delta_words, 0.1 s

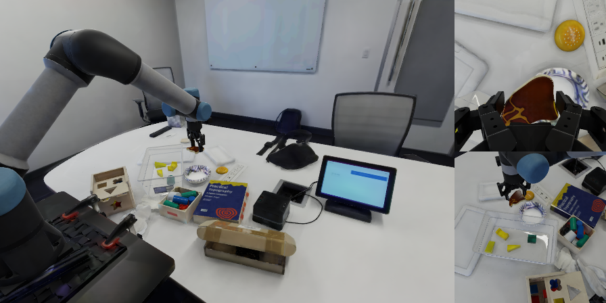R -177 513 1031, 0 100 0, 63 0 -77, 66. Camera 656, -2 47 88, 100 3 0

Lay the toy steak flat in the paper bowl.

R right 2 down 16 near 12 tipaway 0 close 40
